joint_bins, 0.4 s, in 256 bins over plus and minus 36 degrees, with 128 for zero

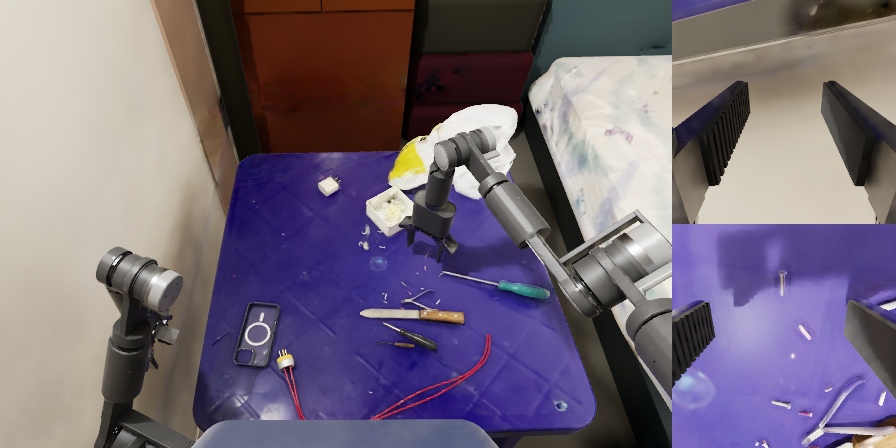R joints -22 90 47 -35 37 92 59, 647 -189 36, 5 -2 -100, -60 -80 -2, 74. L joints 51 97 -66 -110 0 150 79, 371 379 98, 4 17 -99, -98 20 0, 46. Camera 12 -4 957, 62 3 -79, 0 -100 -3

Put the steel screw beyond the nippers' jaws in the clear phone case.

128 128 130 135 128 123 122 254 128 128 128 128 128 128 128 165
